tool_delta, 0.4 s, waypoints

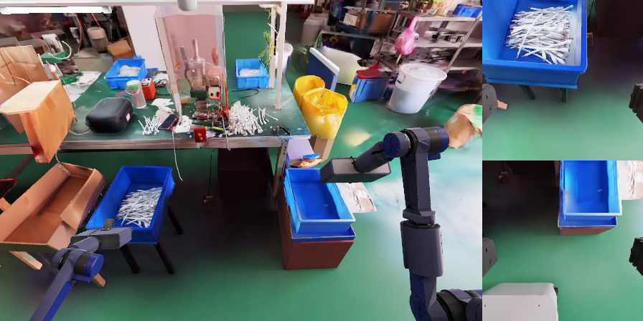R 302 533 492, -1 88 47, 100 0 2, 82. L -459 772 460, -4 71 70, 100 -1 6, 82. Base. Camera 793, 0 67 74, 100 0 0

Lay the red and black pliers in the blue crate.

R500500500500500500500 L599486405485475485500 B500500500
